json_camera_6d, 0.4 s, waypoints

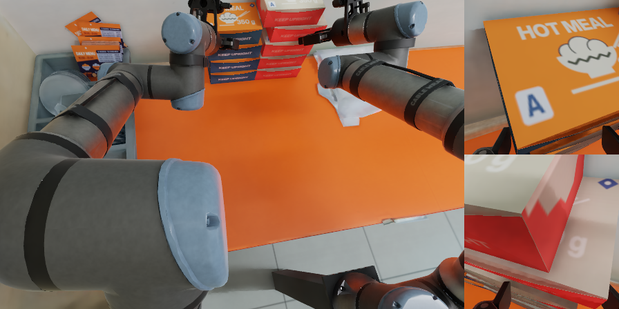R 251 -382 817, -51 -24 82, 83 -39 40, 86. L -45 -343 773, 18 -34 92, 98 16 -14, 88. Camera 770, 9 -38 -92
{"right": {"position": [0.251, -0.382, 0.817], "rotation": [-0.222, -0.888, -0.402, 0.829, -0.389, 0.401], "gripper": 0.086}, "left": {"position": [-0.045, -0.343, 0.773], "rotation": [0.102, -0.928, -0.359, 0.978, 0.160, -0.136], "gripper": 0.088}}

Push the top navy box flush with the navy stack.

{"right": {"position": [0.238, -0.381, 0.816], "rotation": [-0.222, -0.888, -0.402, 0.830, -0.389, 0.400], "gripper": 0.087}, "left": {"position": [-0.036, -0.345, 0.774], "rotation": [0.101, -0.924, -0.368, 0.979, 0.158, -0.129], "gripper": 0.088}}
